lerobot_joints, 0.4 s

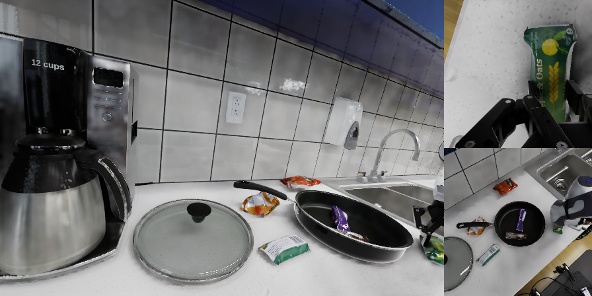R joints -29 17 -5 -141 3 158 24, 401 -271 20, 1 -1 -100, 89 46 0, 38. Camera 246 470 297, 90 -39 -20, -37 -92 14
{"j1.pos": -28.9, "j2.pos": 16.9, "j3.pos": -4.7, "j4.pos": -141.0, "j5.pos": 3.3, "j6.pos": 158.4, "j7.pos": 24.1, "grip.pos": 44}

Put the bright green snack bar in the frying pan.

{"j1.pos": -26.2, "j2.pos": 5.0, "j3.pos": -3.9, "j4.pos": -140.9, "j5.pos": 0.4, "j6.pos": 145.9, "j7.pos": 26.8, "grip.pos": 1}
